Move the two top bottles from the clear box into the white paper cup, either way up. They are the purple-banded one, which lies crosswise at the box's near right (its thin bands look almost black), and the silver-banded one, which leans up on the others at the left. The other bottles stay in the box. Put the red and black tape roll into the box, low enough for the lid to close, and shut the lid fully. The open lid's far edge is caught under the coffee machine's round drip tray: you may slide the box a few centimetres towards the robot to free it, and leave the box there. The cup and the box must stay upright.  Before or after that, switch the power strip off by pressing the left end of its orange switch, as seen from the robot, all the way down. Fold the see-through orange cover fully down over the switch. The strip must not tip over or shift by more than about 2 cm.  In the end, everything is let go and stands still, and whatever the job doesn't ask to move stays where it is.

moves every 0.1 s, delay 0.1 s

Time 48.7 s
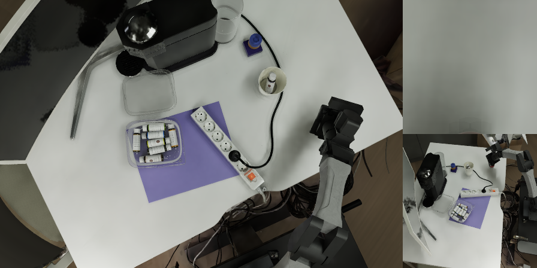C586 R598813278518581556595499470048

R457459487503492498490
R453474482499492499490
R457485479497493499490
R459489478496494499490
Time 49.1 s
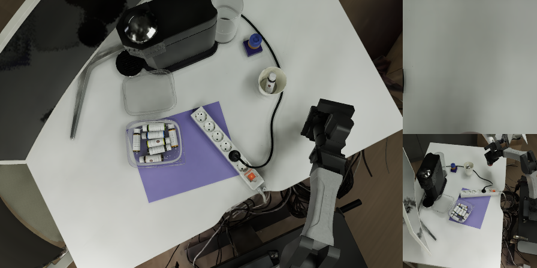C586 R585800277516578560597498477048

R459488479497494500490
R458485480498494500490
R470485484499496500490
R470486484499496500490
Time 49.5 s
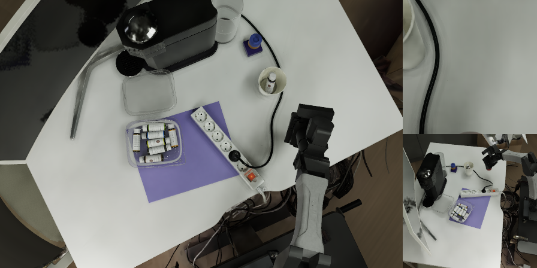C586 R572799272511581557599498485048

R467488481498495500490
R460489477497494500490
R469489483499495500490
R469489484500495500490
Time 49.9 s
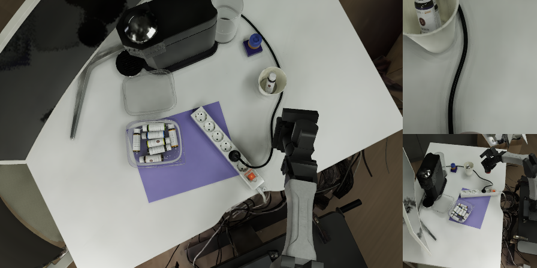C586 R561797268507583555600498491048

R467490482499495500490
R463491478497494500490
R470491483498495501490
R469491483499495501490
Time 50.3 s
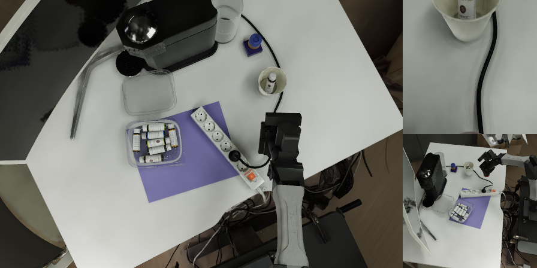C586 R550795265503585553600498498048

R467493481499495500490
R462493478499495500490
R469494482500496500490
R470494482499496501490
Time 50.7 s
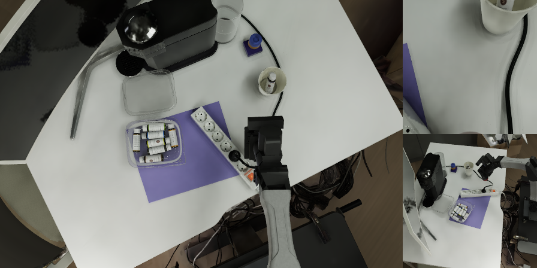C586 R537794261498585552600499506048

R469496480499496500490
R465496479499495500490
R471496482500496500490
R471496482500496500490
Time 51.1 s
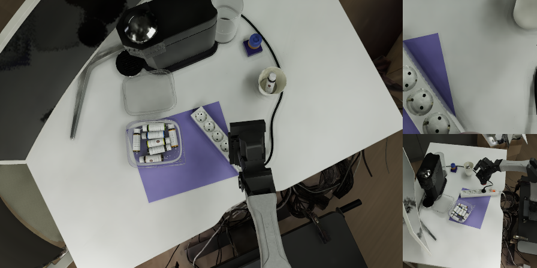C586 R528794258496586551599499511048

R470497481499496500490
R466498479499495500490
R473498482500496500490
R473500483500496500490
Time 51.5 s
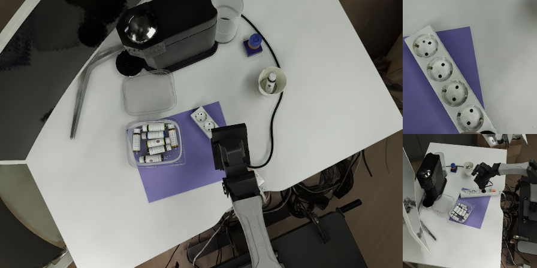C586 R516794255492587549599499517048

R471503483500496500490
R466505483500496499490
R473505485500497500490
R472503488501497500490
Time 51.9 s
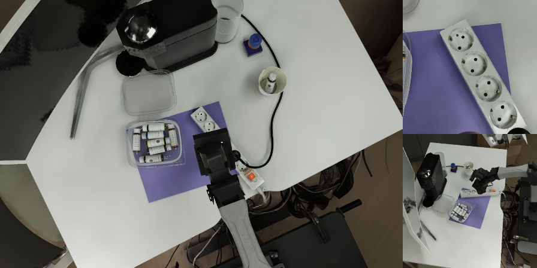C586 R503794251489587549597499524048

R470501490501496500490
R465499490502496501490
R470499493502496501490
R468501494502496501490
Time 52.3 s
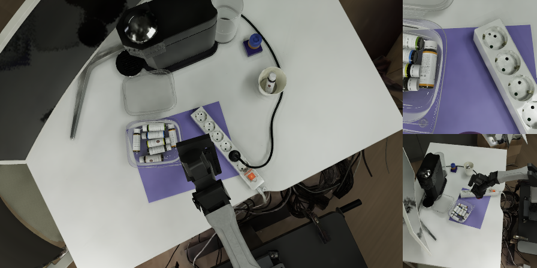C586 R493794248485586549596500529048

R466503494501496500490
R464505492501496500490
R470504492500496500490
R476503494500497500490
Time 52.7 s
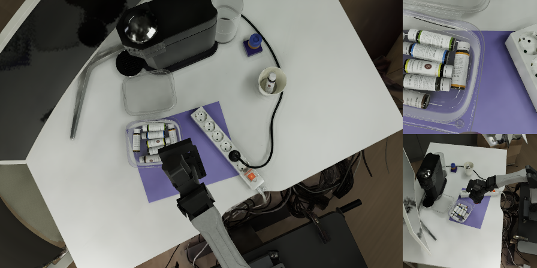C586 R484794246483585549594500534048

R480502497501498500490
R482503496500498500490
R483504494
R485503495500498500490
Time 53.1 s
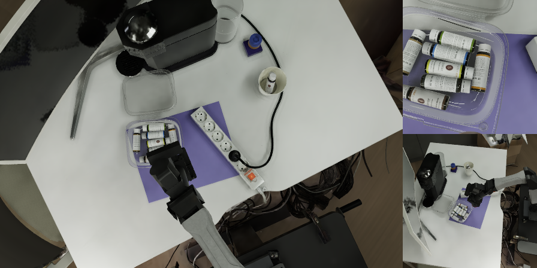C586 R477795244481585549593500536048

R488503496
R490503497500498500490
R490503497
R490503497
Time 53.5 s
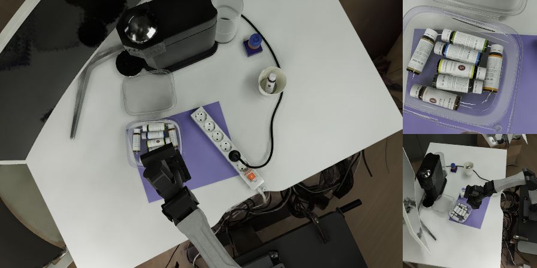C586 R474795243480585549592500538048

R489502497500498500490
R492502498
R496503498
R498503499
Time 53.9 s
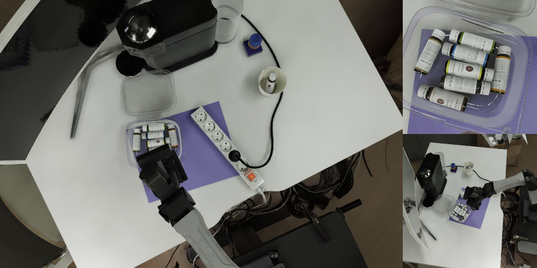C586 R471795243479585548592501539048

R498503499
R498503499
R498503499
R498502499
R499501499
hold
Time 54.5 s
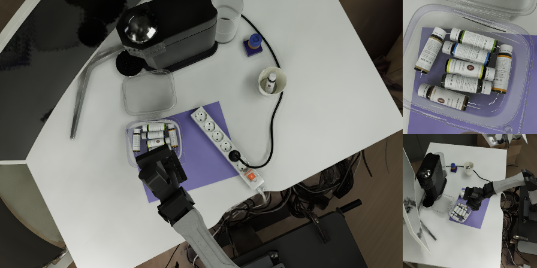C586 R471796242479585548592501540048

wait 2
R497505512
R494510524499499500490
R490516534
R490518537
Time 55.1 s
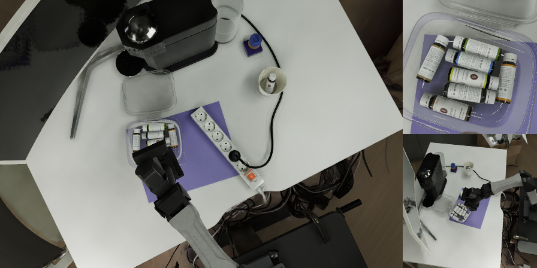C586 R468797247479585548592500540048

R492518535
R491520532499498501490
R490523530
R494519519
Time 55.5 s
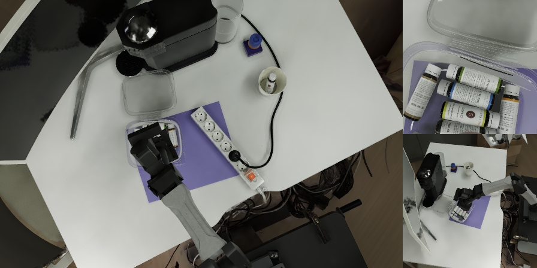C586 R464804259480585549592499539048

R500522508
R504522500498498500490
R506525496496498499490
R510527491494498497490
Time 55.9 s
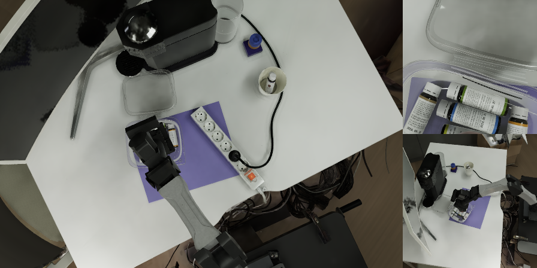C586 R462809264478583551592500539048

R509529491494499497490
R506527491496499498490
R505526492496499499490
R505525490496499498490
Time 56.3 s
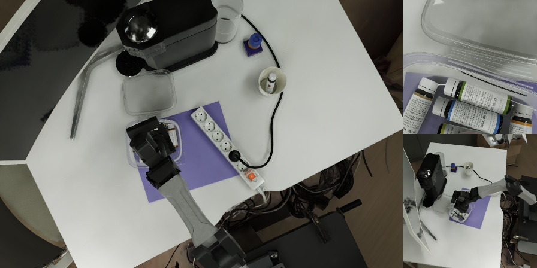C586 R462813263479584550592500539048

R504517493496499499490
R503508497497500500490
R503506497
R502505497
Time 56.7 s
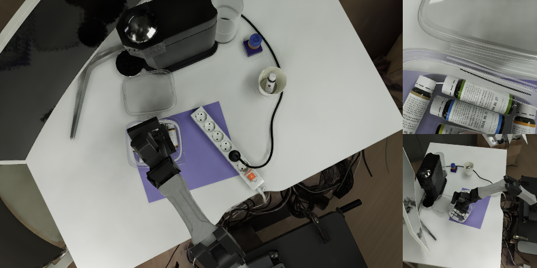C586 R462815263479584550592499539048

R502505497
R503505498
R503505498
R502505498
R501505497
R501505497
R500503498
R500502498
R501502498
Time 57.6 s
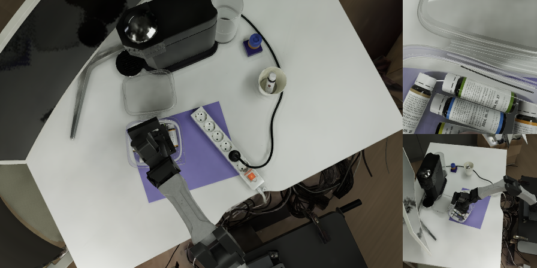C586 R462816263479585549592500540048

R501502499
R501502499
R501501499
R502501499
R502502499
R501501499
R501501499
R501501499
R501501499
R501501499
R501501500
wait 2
R501500500501500499527
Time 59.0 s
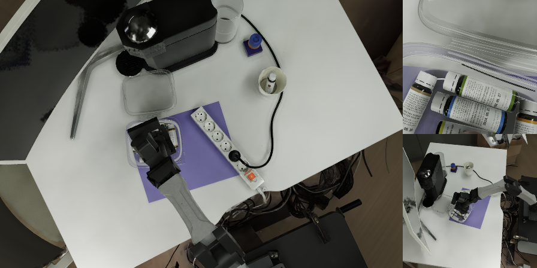C586 R462816262479585548592500540048

R501500500501500499527
R499491501502499501525
R497481504504499502505
R493477499504498502500
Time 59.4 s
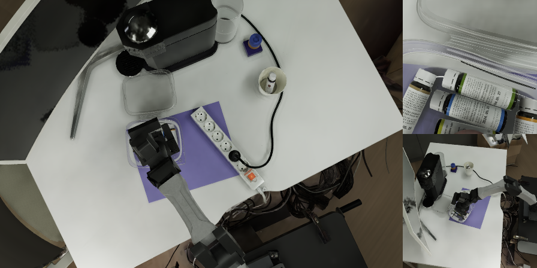C586 R462817262479586547592500540075

R489473494503497502500
R486474486502496501500
R481475481502494501500
R480474480502493501500
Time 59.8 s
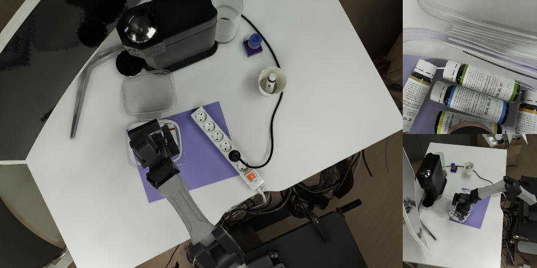C586 R461818258480587544591499542074

R484475479501494500500
R492475484500496500500
R496478485499497499500
R498480486499497499500
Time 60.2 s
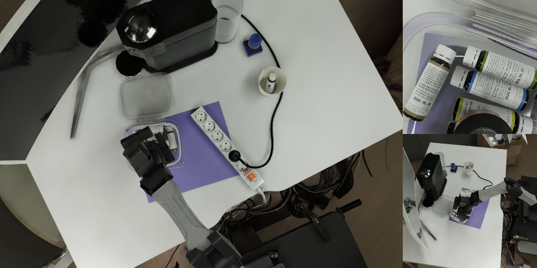C586 R460817253482590540589498545074

R498481486499497499500
R497482485499497498500
R498483484498496498500
R497484485499496498500
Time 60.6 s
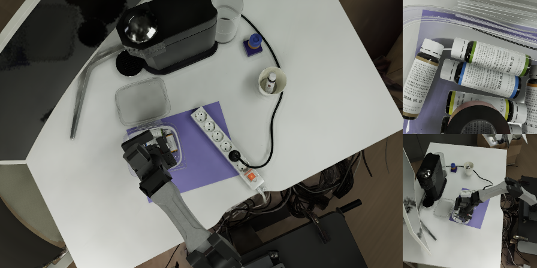C586 R462818247486593534589496546074

R497484486499497498500
R495480491501497500500
R493476496503497502500
R489461502507498506500
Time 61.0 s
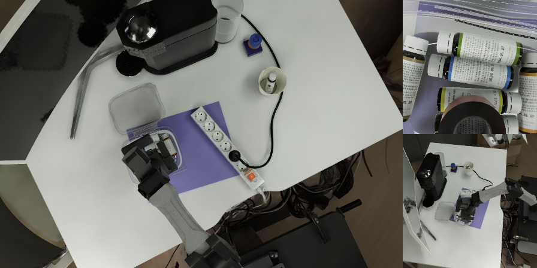C586 R463818244489595530588495547074

R487447505510498509500
R485426512513499514500
R484412518516499517500
R486428515513499515500
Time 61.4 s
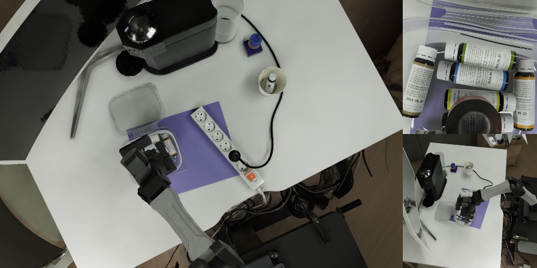C586 R461807245483592536588497548074

R491445524507502517500
R496459534502506520500
R502464544499510524500
R503469547497511525500
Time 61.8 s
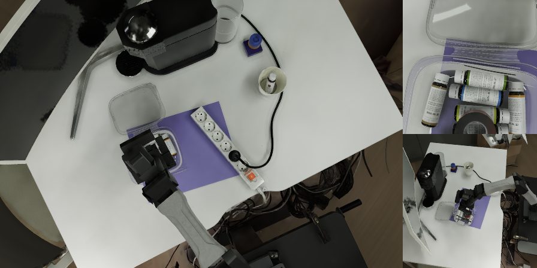C586 R461797251473588540589508544074

R499477543494510526500
R495484539493508526500
R494488537493508526500
R495486537494508527500
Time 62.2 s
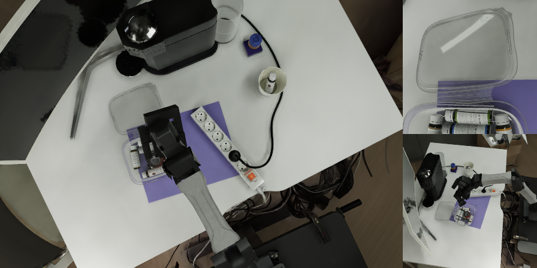C586 R465793268457581540590534528074

R496485538495508527500
R496484538495508527500
R496486538495509527500
R496488537495509527500
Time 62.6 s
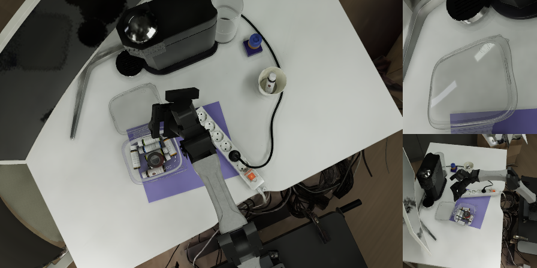C586 R467793279444571542582555518074

R497490536495509527500
R498491536495509526500
R499494534494509526500
R498497533494510525500
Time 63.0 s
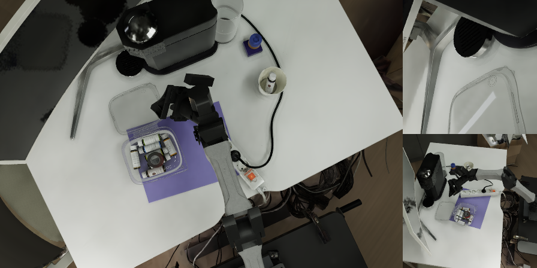C586 R468795294431554548564577506074

R498499530493509524500
R497498526493508521500
R498496522494507518500
R498490515497505513500
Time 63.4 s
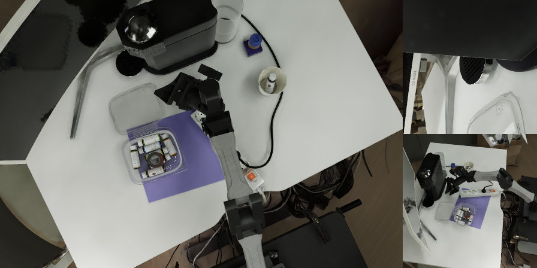C586 R469799302426543552549587496074

R498487514498504511500
R498486515500504510500
R499489515501504509500
R501493514500504508500
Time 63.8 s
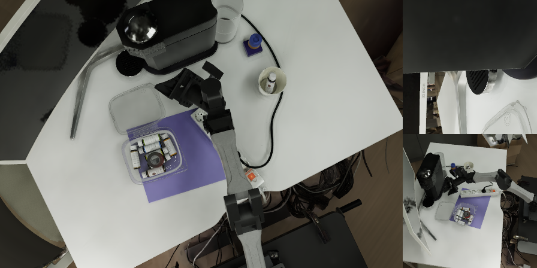C586 R468799306425537555539592491074

R501494514499503507500
R501493514500503507500
R501491513501503507500
R501489511502502506500
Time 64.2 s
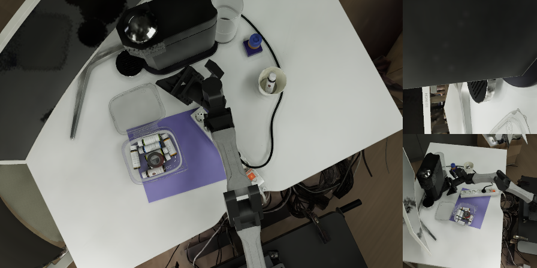C586 R468801309425534556533594487074

R501488509502501505500
R501488507503501503500
R501487506503501502500
R500487505504500502500
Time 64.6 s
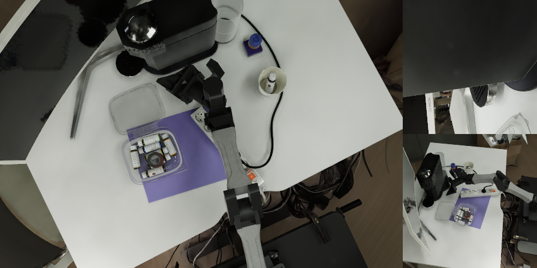C586 R468802310425533557530594485074

R500488505504500502500
R501488505504500501500
R501491504
R501494503
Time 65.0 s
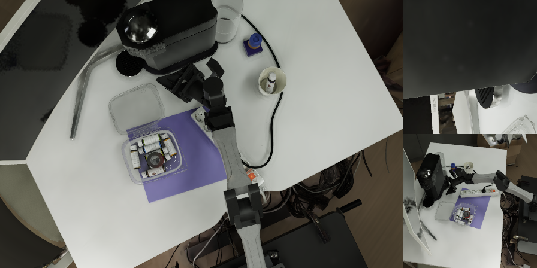C586 R468800311424530558529595487074

R500498501
hold
R500502500
R500502500
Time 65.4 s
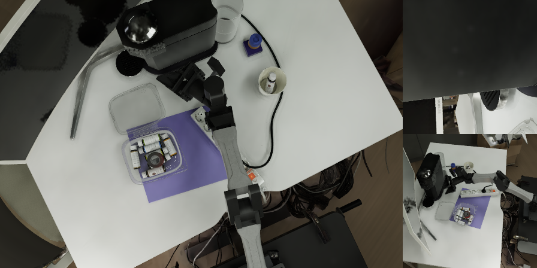C586 R468798311424529558528595489074

hold
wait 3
R492510495498499500500
R485520491496498499500
R487521491496498499500
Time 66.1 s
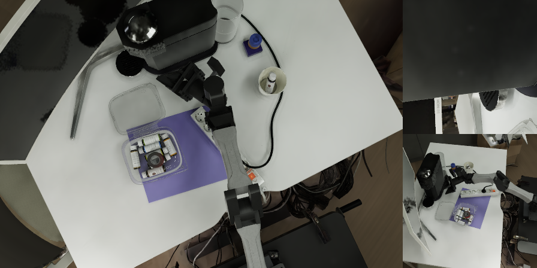C586 R468800311424530558528595488074

R489527492495498499500
R490527492495498499500
R492526492495498499500
R493519493496499499500
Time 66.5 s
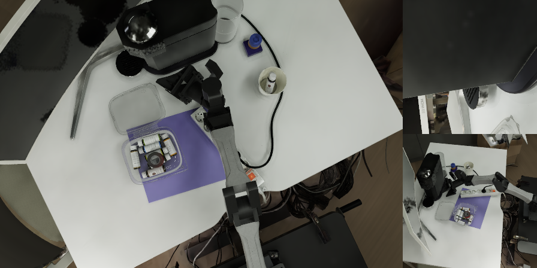C586 R467807310424533556529594484074

R495513495
R496510496
R498511497498500500500
R499514497
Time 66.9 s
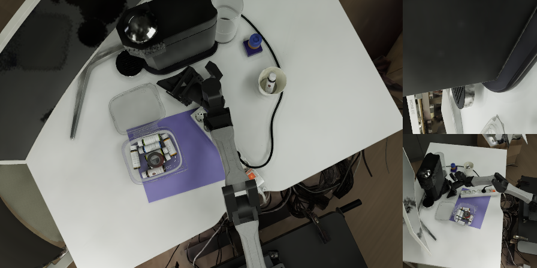C586 R467811309424535555530594482074

R500515497497500499500
R499512497
R499510497
R498508497498500500500
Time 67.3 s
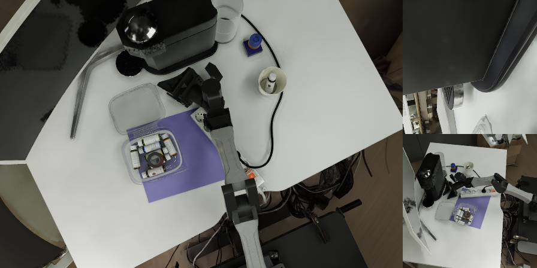C586 R468814309424536555530593480074

R497506497
R497505497
R497505497
R497505497
R497505497
R497504497
R498504498
R499504498
R500504498
R500504499
R500504499
R500504499
R501504499
R501503499
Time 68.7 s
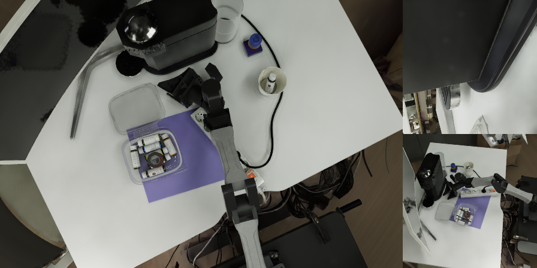C586 R468815309425536554530593479074

R500502499
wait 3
R489499495501498500500
R478499489501496500500
R468499484500494500500
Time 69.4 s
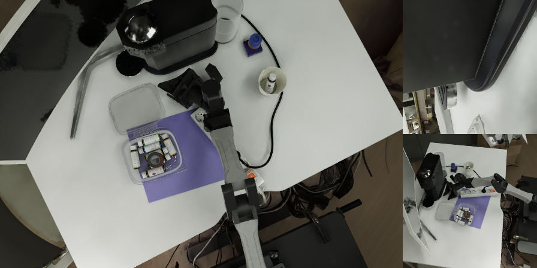C586 R467816308424537554530593479074

R462499480500493500500
R464498481501493500500
R470498483501494500500
R488499491502496501500
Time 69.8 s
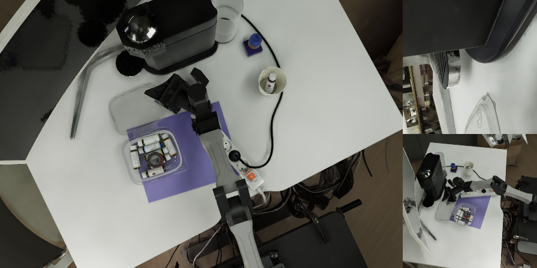C586 R456817302421537548532593481074

R502501498503498502500
R504492501509497505500
R505483504513496508500
R504474505517496509500
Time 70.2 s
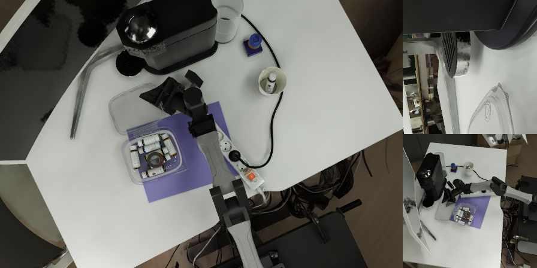C586 R453815301418530548529595490074

R503469505518496510500
R503468503518497509500
R503468502518497509500
R503468500518497508500
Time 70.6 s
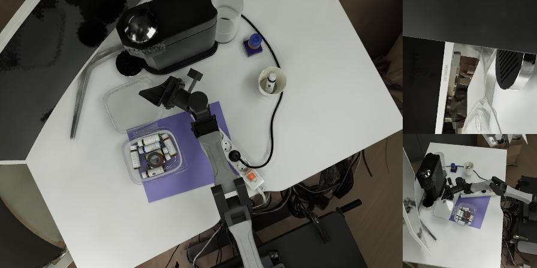C586 R453804303414507551517597516074

R504466499518498508500
R503477499512498505500
R503487500505499502500
R503494501
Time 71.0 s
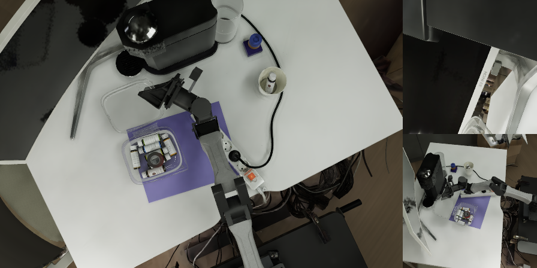C586 R453795303413492549510594533074

R503494501
R503494501
R503494501
R502494501
R501494501
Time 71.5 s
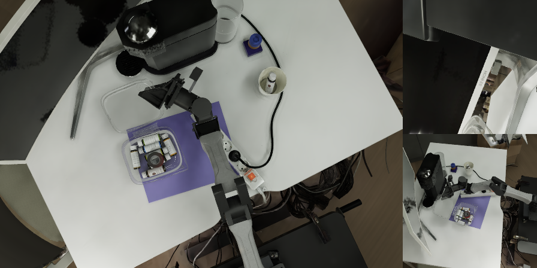C586 R454795303413492549510594533074

R501494501
R500494501
R500494501
R500494501
R500495501
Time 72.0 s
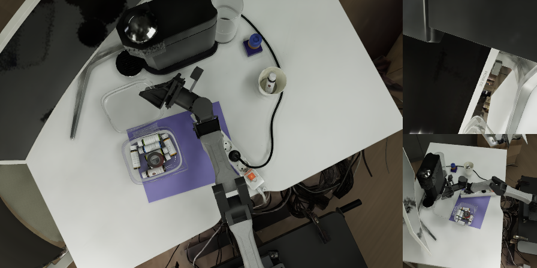C586 R454794303413491548509594534074

R500497500
R500498500
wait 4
R502485499505499502500
R504472498510499504500
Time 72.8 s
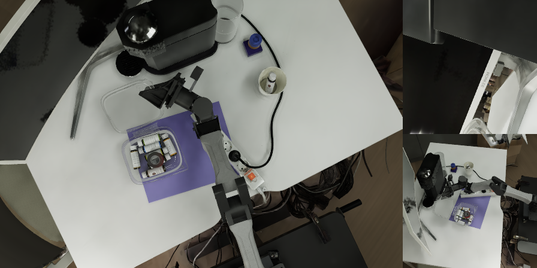C586 R454794303413490548509593535074

R506461494513497505500
R507455490515496505500
R509452483512493503500
R510449477508490501500
